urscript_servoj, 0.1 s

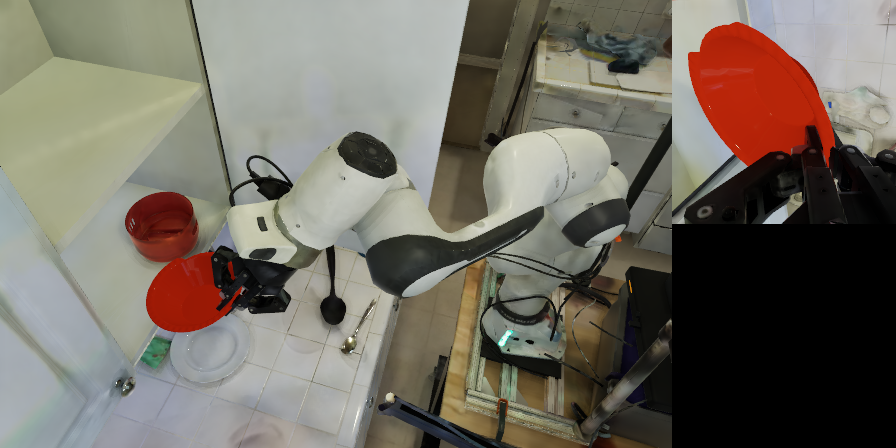R joints -68 -15 106 -80 3 119 -43, 510 492 590, 55 23 -81, -84 10 -54, 3. Camera 229 827 1214, 21 -64 -74, -95 -31 0
servoj([-1.1954, -0.2635, 1.8585, -1.3927, 0.0491, 2.0745, -0.7439])
rq_move(245)

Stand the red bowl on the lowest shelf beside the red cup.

servoj([-1.4081, -0.3987, 1.9539, -1.2805, 0.1738, 2.0572, -0.8134])
rq_move(255)
